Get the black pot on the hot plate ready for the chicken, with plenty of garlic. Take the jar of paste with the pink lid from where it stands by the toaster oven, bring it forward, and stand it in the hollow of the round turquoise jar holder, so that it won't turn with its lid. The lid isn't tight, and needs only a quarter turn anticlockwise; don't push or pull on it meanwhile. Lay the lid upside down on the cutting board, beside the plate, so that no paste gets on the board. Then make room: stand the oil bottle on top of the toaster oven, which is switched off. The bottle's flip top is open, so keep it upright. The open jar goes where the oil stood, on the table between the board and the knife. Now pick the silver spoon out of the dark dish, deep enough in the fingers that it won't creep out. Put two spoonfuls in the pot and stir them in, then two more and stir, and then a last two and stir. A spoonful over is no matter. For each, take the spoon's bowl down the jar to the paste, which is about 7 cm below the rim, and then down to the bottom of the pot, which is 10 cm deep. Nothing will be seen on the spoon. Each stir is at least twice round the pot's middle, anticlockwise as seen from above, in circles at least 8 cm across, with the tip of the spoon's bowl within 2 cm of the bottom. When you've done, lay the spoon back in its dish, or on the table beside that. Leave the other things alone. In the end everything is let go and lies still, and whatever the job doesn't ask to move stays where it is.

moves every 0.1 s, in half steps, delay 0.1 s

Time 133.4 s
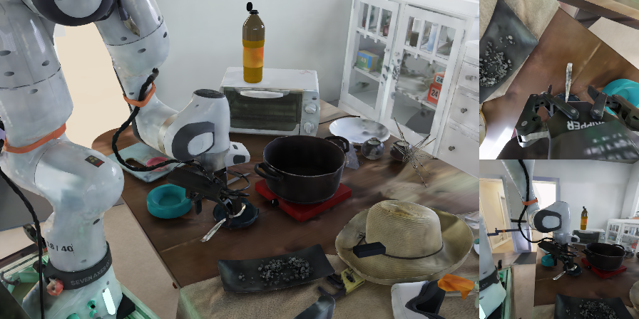C530 R483671475499600500413499550089e427522420

R512368520
R512386517
R510404513496504499500
R509430505494504500500
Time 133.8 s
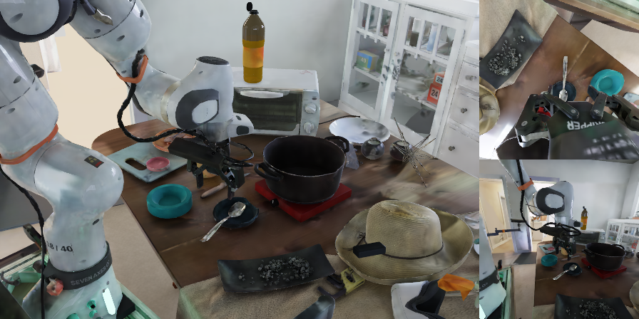C530 R484653479499600503413498550089e418522405

R506450503493504499500
R506470500492506500500
R504484499492506500500
R506490497492504500500
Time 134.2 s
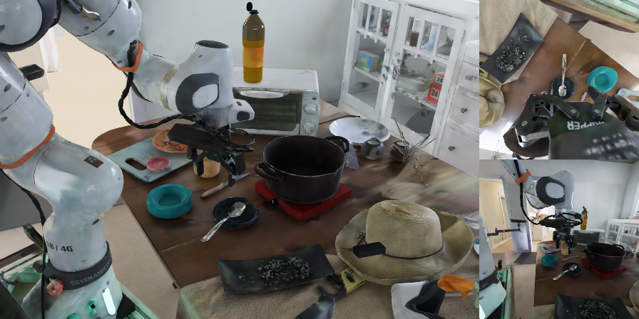C530 R484649479499600503414498550089e415523402

R506494497492504500500
R506494497492504500500
R506494497492504500500
R506494500493504502500
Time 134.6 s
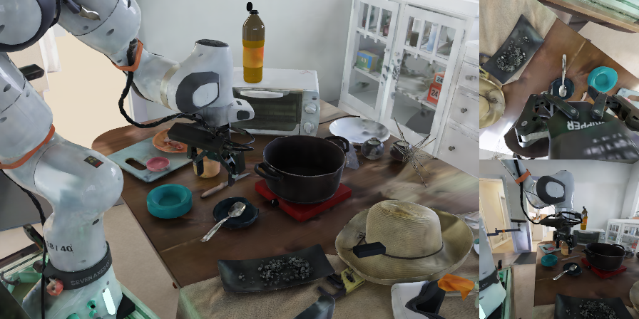C530 R484648479499600501414499551089e415523402

R506498500
R504502501
R503504500
R501506501
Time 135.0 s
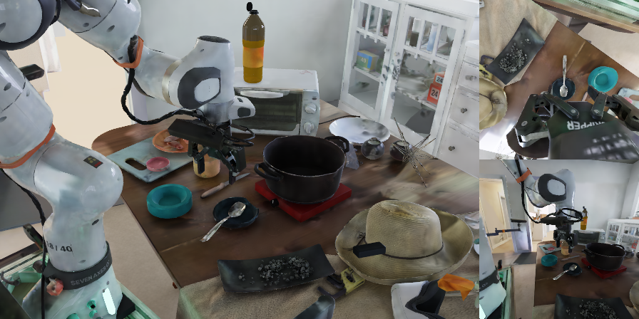C530 R485648479499600499415499552089e415523403

hold
hold
hold
hold
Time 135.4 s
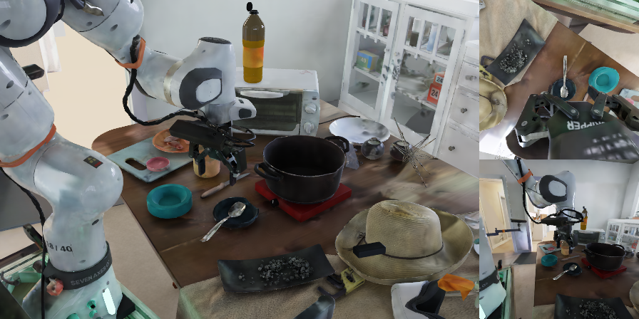C530 R485648479499600498415500552089e416522404

hold
hold
hold
hold
